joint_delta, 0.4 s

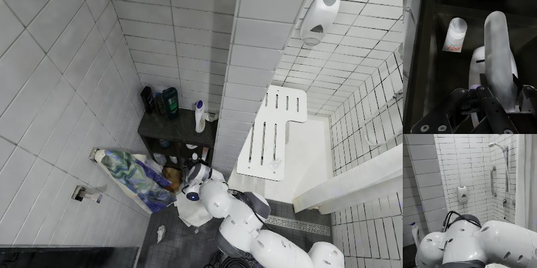R joints 79 61 -24 -92 -101 158 151, 448 586 -56, 77 22 -59, -28 96 -1, 31. Camera -13 416 1217, 44 13 -89, 29 -96 1

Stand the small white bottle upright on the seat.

R494471531466482468506469
